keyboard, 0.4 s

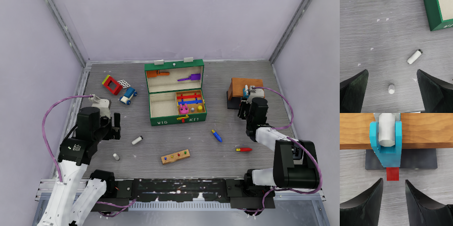R 343 870 525, 9 46 88, 99 0 -10, 32. L -259 744 365, 6 64 76, 100 1 -9, 71. Camera 955, -2 87 50, 100 2 0

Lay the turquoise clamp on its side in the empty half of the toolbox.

R> a2 r68 s1 i7 l1 z5 L> x1
